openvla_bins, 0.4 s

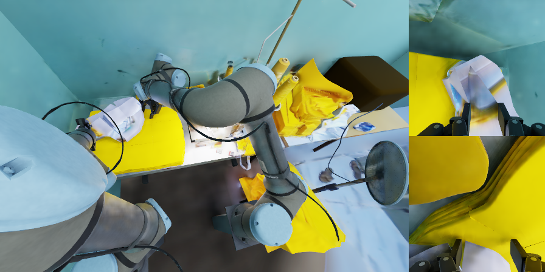R -325 -122 828, -42 79 45, 80 55 -23, 64. L -503 -22 648, -46 -24 85, -9 -95 -31, 38. Camera 740, 10 -49 -86

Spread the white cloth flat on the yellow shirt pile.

128 128 128 128 128 128 186 128 128 130 128 128 128 99
